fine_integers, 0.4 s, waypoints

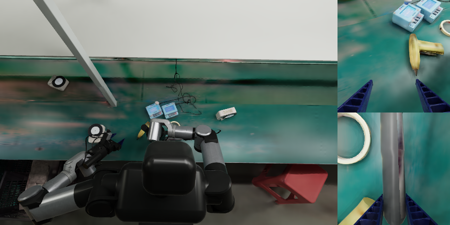R 286 13 62, 4 -20 -98, -99 -13 -1, 32. L 282 293 143, 67 -43 -60, -48 -87 10, 68. Camera 45 -18 1282, 34 -1 -94, 2 -100 1
28631,1307,6222,22578,-19806,2429,3200,28177,29314,14339,25036,-5774,12021,6829

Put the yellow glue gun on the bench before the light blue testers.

28283,1903,2547,22383,-19778,2519,0,28175,29313,14350,25001,-5750,11991,6833
